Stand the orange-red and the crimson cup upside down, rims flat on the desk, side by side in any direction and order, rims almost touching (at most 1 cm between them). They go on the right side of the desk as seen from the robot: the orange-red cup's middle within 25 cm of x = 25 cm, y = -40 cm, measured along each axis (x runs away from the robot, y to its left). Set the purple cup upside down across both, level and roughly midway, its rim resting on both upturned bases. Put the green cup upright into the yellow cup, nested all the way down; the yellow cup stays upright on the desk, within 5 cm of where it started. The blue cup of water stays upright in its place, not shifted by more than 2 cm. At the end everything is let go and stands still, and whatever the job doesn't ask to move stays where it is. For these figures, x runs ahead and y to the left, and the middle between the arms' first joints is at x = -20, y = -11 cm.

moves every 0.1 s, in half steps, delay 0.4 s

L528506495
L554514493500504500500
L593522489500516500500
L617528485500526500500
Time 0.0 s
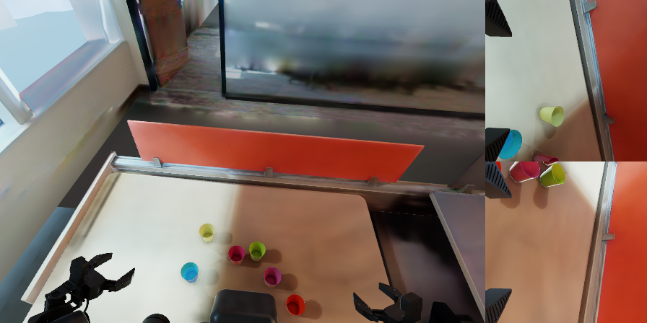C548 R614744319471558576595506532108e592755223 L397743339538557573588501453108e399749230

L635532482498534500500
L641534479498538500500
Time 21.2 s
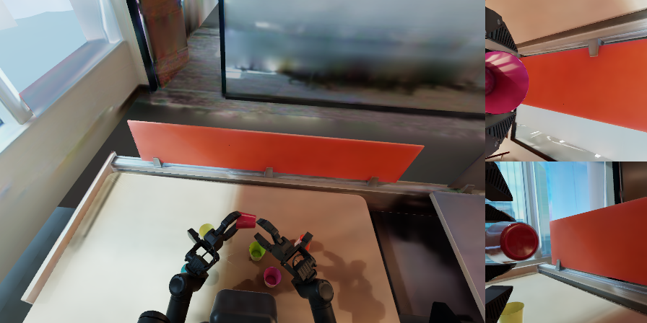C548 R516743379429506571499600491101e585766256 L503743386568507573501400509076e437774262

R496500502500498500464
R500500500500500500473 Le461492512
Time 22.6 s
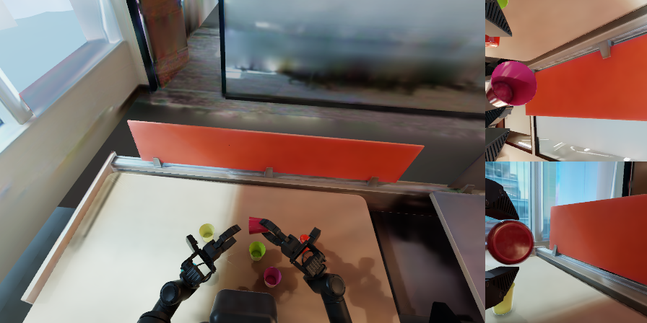C548 R527748379429519568519598493063e599759259 L505747372575514565521402497108e411767260

R610562472506490435490 L546544432529532552500e487488551
R604564468506490435490 L550544433529534552500
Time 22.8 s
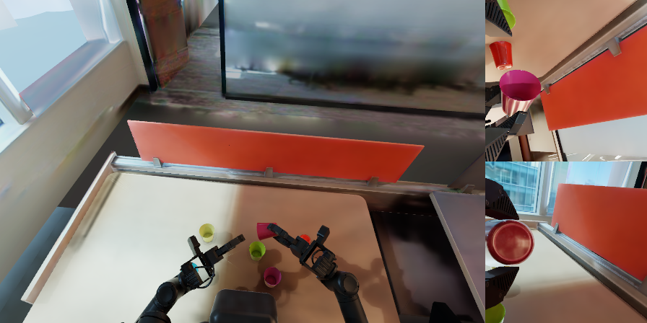C548 R538752376432533566540591496063e609752258 L507752365578522559538409484108e404764263

R600564469506488435490 L548546437529534552500
R590564470504488437490 L549544441529534550500
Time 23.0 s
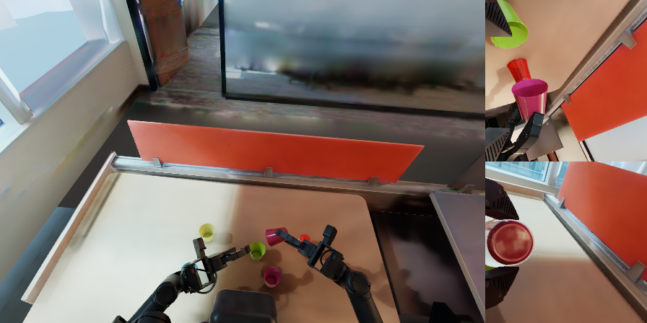C548 R552760373442550564566575501063e617743256 L513759356579535551555424467108e400761268

R584564472504490437490 L549542445529534550500
R568562474505488441490 L548538455529534550500
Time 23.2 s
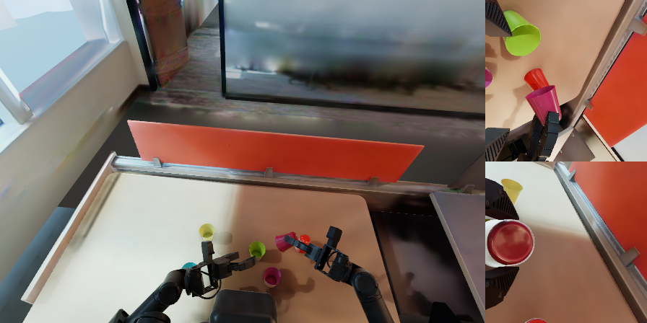C548 R560765371449558563578563504063e621738254 L516763351577542547562435456108e400761272

R558560475503488445490 L545540466527534550500
R540554480501494468490 L540542480520526540500
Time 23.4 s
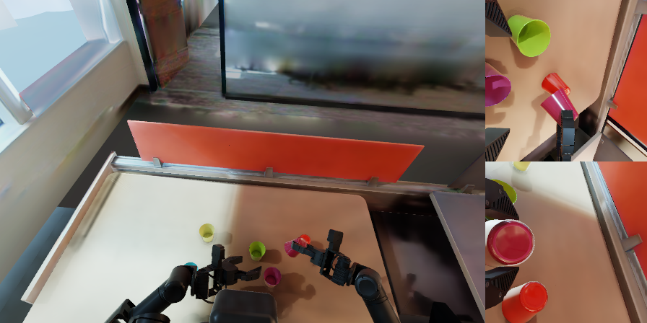C548 R570772368462568563590543509063e623734252 L521768345573553543567453443108e402761280

R527550484499496486490 L537542491515518529500e563496552
R513530491 L519530492505510516500
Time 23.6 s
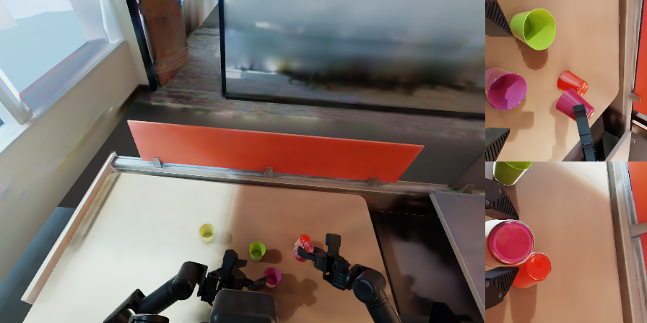C548 R581780366479574564598516514063e625731250 L527774339566563541566478428108e409761291

R503512494 L504516496
L496510498
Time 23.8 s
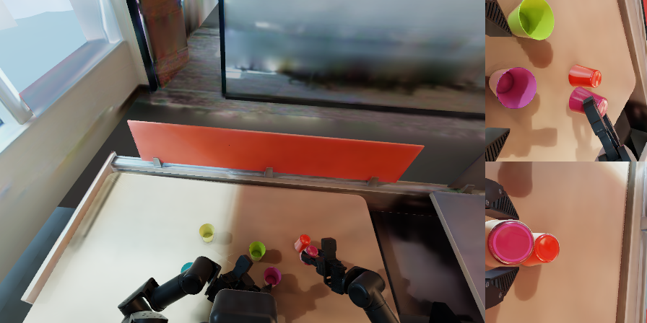C548 R585784364487576564599504516063e625730249 L530776337561568541562491422108e416761298

L496508498
L496508498
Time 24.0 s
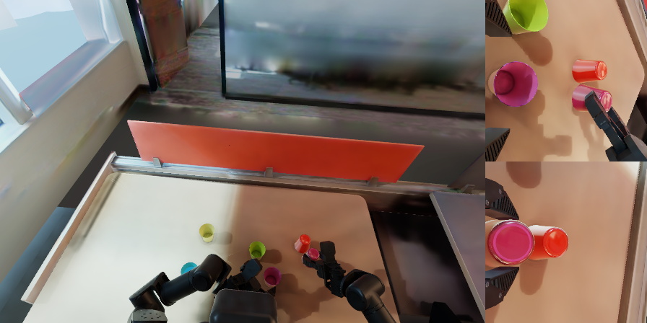C548 R587789363489576564598500517063e625730247 L534780336557572540557501418108e422761303

L496508498
L496506498
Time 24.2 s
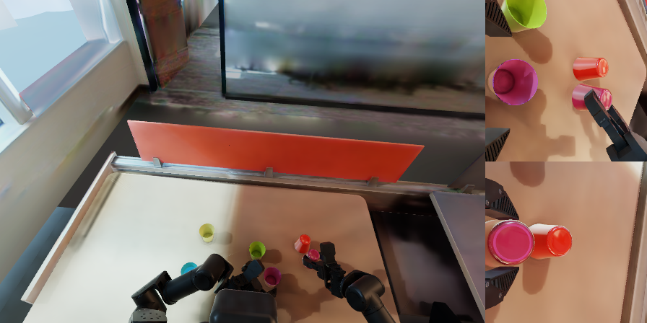C548 R587789363489577563598500517063e625730247 L534780336557572540557501418108e423761303

L498504498
hold
hold
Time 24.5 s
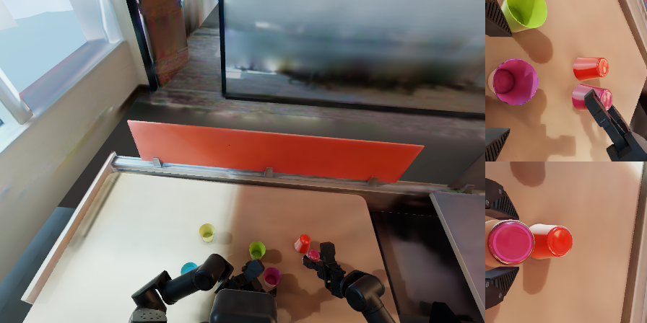C548 R587789363489577563598500517063e625730247 L534780336557572540557501418108e422761304

hold
hold
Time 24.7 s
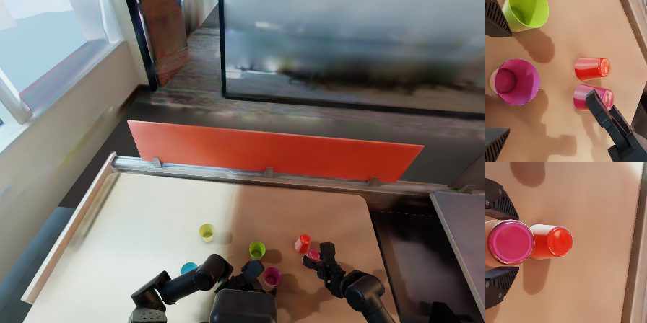C548 R587789363489576563598500517063e625730247 L534781336557572540557500418108e422761304

R499514508 L513518511
R495528516 L526536520
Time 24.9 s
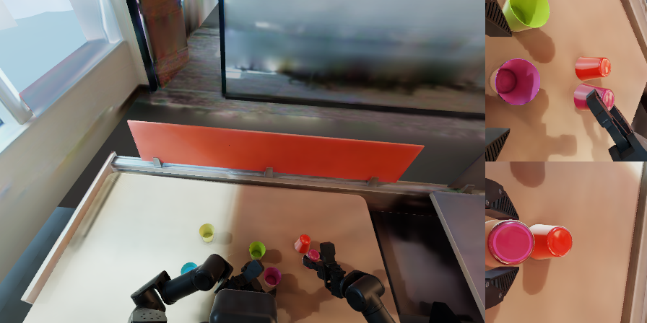C548 R587789363489576563598500517063e625730247 L534781336557572540557500418108e422761303

R495534511 L530542517498500500494
R497532506 L529538513498500498494
R498524502 L525530514500500500488
R500518500 L521524510500500500491
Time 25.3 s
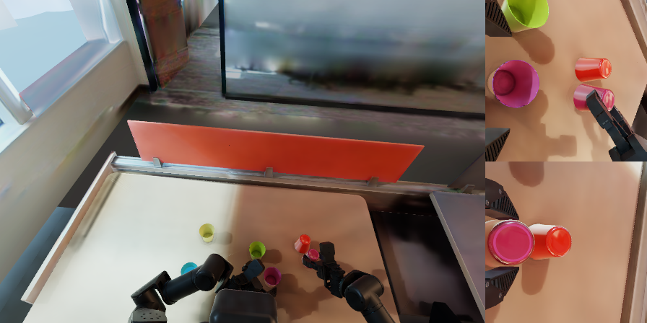C548 R587791364489576564599500517063e625731248 L536784339556572540558501418108e423761303

R500510500500502502504 L517514507500500500487
R500506500 L512512505500500500491
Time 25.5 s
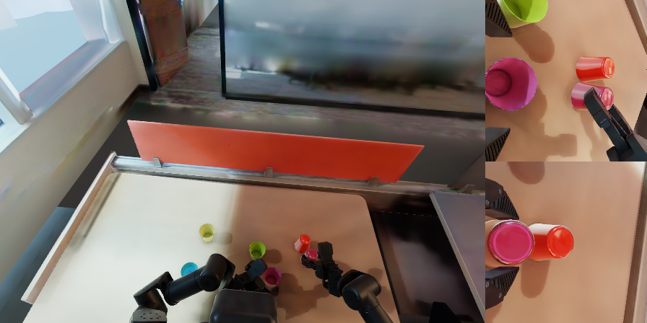C548 R587794365489576564598500517063e624732249 L539788341557572540558500418105e424762303

R500504498500500500514 L508504503500500500468
R502502500 L504502500500500500471
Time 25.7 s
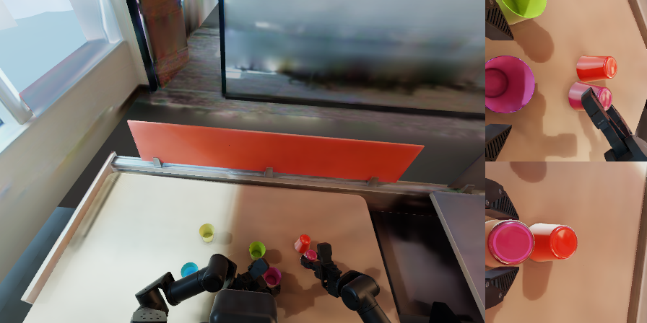C548 R586796365489576564598500517063e624733249 L541791342556572540558500418098e425762303

R502502498500500500523 L504498500500502498478
R502502500500500500517 L502498500500502500487
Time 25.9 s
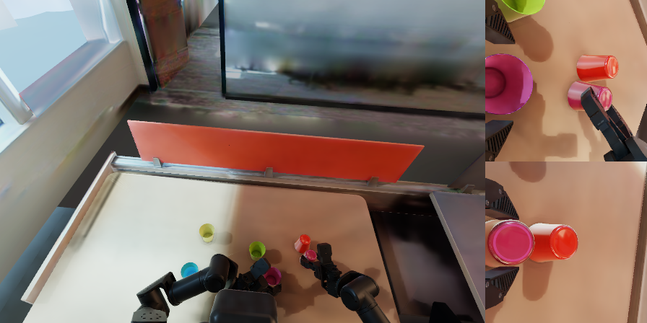C548 R586796365489576564599501517063e624733248 L541792342556572540558500419093e426762304

R499480494500500498518 L498476502500500500487
R497456490500500498511 L498452502500500500487
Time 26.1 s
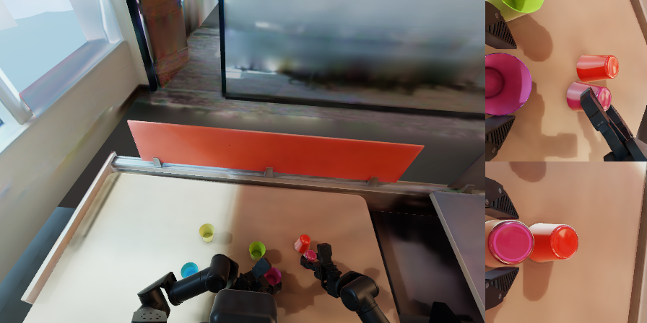C548 R586796365489576564599501517067e624733248 L542793343556572540558500419080e426762304

R487428489501500508513 L495420512495494488490
R477414488500502518509 L492400521488488477490
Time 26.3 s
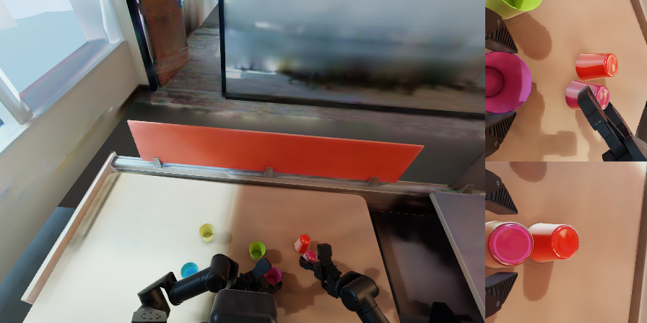C548 R586797365488576564599501517080e624733248 L542793342557572540558500418076e426762304

R465410491497506536512e491516491 L481404532480478462490
R453412494497510551509e483526492 L473416537474474452490
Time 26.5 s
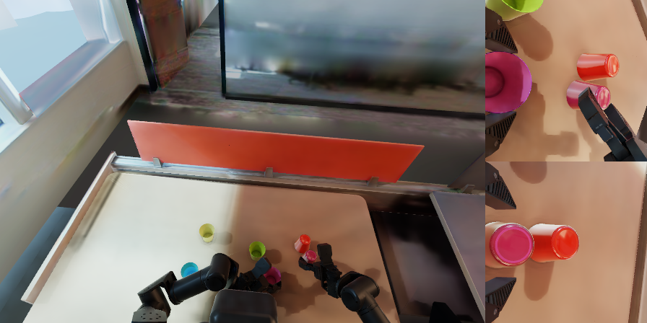C548 R586794364489576564599501516089e624732248 L542791342556573539558500418076e427762305

R444414503497514556506 L461432538470472453490
R436418504497512555500 L458434544470472453490
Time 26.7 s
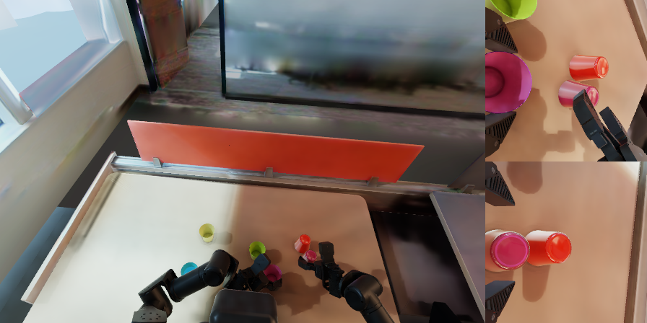C548 R584787362485576563599506516096e625731247 L541782343559571538559494420076e427761305

R428426505497510555500 L452442549469472451490
R422430507497512556500 L449448553467472451490
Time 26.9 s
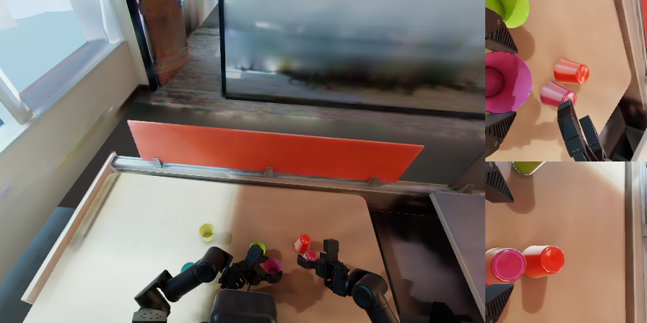C548 R577776361472573562596526513104e624733247 L539771347568563537564474428076e423762301

R415438510495512557500 L445456555468472453490e495522428
R408442508495510557500 L443460559470470453490e508522431
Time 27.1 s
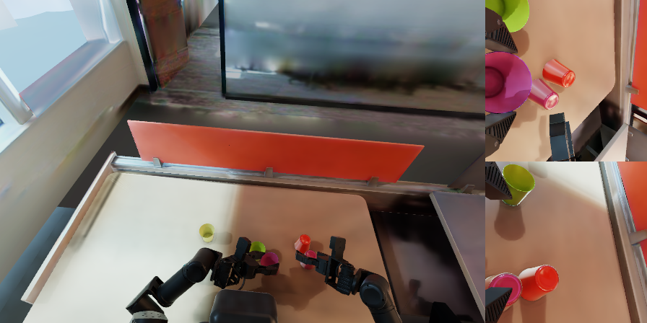C548 R572770361463569562591541509106e623735246 L536765350573557537565460435076e420764297

R407448511495508557500 L443466561467470451490
R407452513495508559500 L441470562467472451490
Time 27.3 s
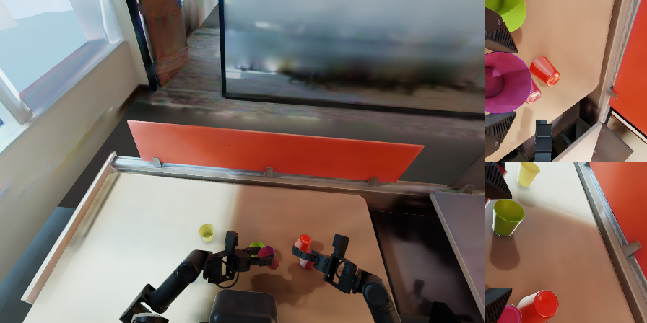C548 R564762361452561563581558506107e621737246 L532759355579547538561441447076e417765290

R411458514495508559500 L442474564467472451490
R413462514495508559500 L441478562468472453490
